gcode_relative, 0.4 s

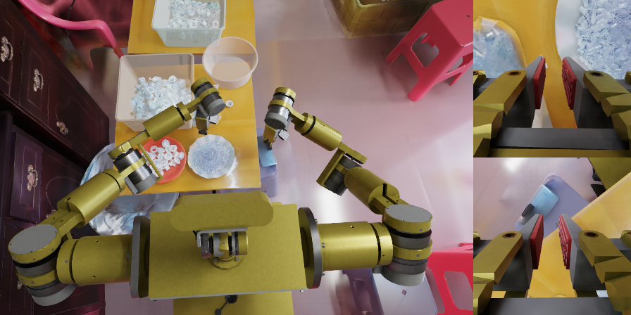R 427 -182 113, 1 0 -100, -77 63 0, 16. L 509 75 72, 4 5 -100, -98 21 -3, 18. Camera -41 -17 1286, 33 -2 -94, -6 -100 0

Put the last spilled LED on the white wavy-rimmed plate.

T1 G91 G1 X0.0 Y0.0 Z0.0 A0.0 B0.0 C0.0 S17.9
T2 G91 G1 X4.0 Y2.1 Z-5.7 A0.0 B0.0 C0.0 S19.1
